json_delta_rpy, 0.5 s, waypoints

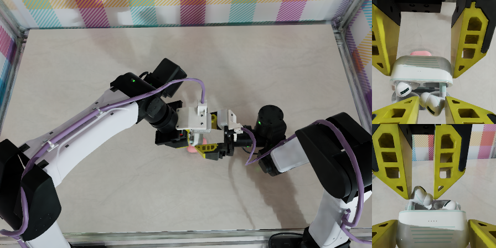R 288 -39 106, 8 99 -7, 100 -8 -1, 60. L 280 -2 129, -5 -45 -89, -100 6 2, 22. Camera -6 2 812, 42 -1 -91, -3 -100 -1

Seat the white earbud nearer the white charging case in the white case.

{"right": {"position": {"x": -0.2, "y": 0.0, "z": 0.0}, "grip": 0.20}, "left": {"position": {"x": -3.3, "y": -11.6, "z": -4.5}, "rotation": {"roll": -1.2, "pitch": -0.4, "yaw": -1.5}, "grip": 0.17}}
